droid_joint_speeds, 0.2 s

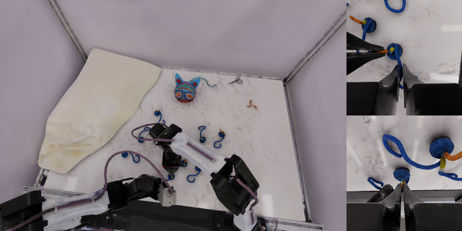R joints 48 119 90 -68 -5 50, 191 -22 48, -15 -2 -99, -2 -100 2, 4. L joints -66 79 24 17 3 33, 146 6 39, 27 -74 -62, -92 -1 -39, 5. Camera 54 -30 864, 44 2 -90, 6 -100 1

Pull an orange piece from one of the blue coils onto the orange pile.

[0.00, -0.02, 0.05, -0.07, -0.01, 0.00, 1.00, 0.00, 0.00, -0.03, 0.11, 0.03, 0.01, 1.00]
